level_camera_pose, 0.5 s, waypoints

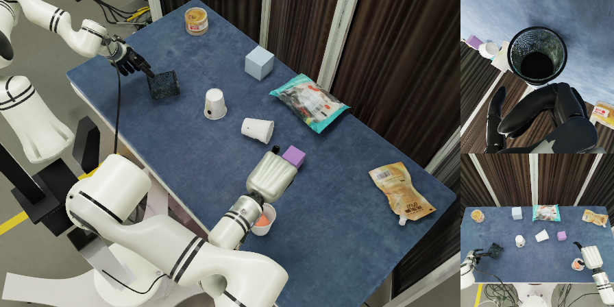R 77 879 497, -20 78 59, 46 -46 76, 96, tips -35 74 132, -45 158 134, -44 80 83, -55 83 62, -71 78 52. L -269 986 929, 89 45 3, -27 50 82, 96, tips 33 73 133, 48 155 137, 49 78 90, 57 81 65, 73 79 54. Camera 1080, -1 85 53, 100 1 0
R519720374480578559546454576096t500500500i500500500m500500500r500500500l500500500 L433747482589545503473550582096t500500500i500500500m500500500r500500500l500500500

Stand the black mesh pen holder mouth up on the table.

L435759476589545503472550582096
